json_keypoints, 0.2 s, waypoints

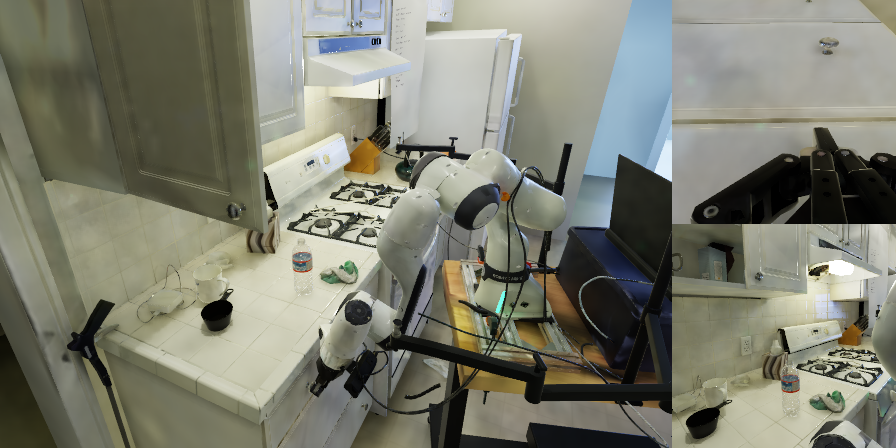R 519 318 -139, 33 -10 -94, 30 95 1, 1. Camera 339 1113 780, 14 -89 -43, -99 -16 0
{"arm": {"points": [479.1, 329.6, -26.0, 515.6, 307.9, -138.7, 521.8, 327.5, -138.6]}}

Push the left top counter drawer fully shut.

{"arm": {"points": [487.1, 327.1, -27.7, 525.4, 304.4, -139.6, 531.5, 323.6, -139.6]}}
